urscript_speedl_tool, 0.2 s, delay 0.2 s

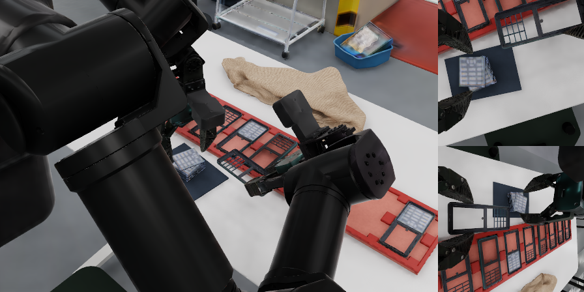R 78 702 685, -47 71 52, 74 0 67, 54. L -68 729 777, -1 100 1, -88 0 -48, 68. Camera 763, 0 67 74, 100 0 0

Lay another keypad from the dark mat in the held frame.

speedl(in_tool([0.000, 0.000, 0.000, 0.00, 0.00, 0.00]), a=5) # right
rq_move(149) # right
speedl(in_tool([0.000, 0.002, -0.002, -0.02, 0.02, 0.01]), a=5) # left
rq_move(132) # left
